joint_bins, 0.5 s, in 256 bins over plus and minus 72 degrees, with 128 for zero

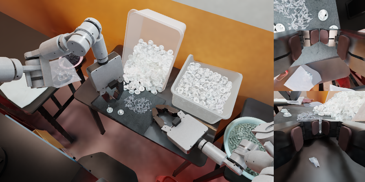R joints -13 71 -70 -63 77 -60 15, 520 -118 31, 32 90 -29, 94 -33 1, 17. L joints -138 -97 148 -96 -47 116 32, 448 90 64, -3 -12 -99, -93 37 -2, 13. Camera 75 -252 932, 47 26 -85, 49 -87 0

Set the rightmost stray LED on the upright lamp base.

129 128 128 127 128 128 128 42 128 128 128 128 128 128 128 31
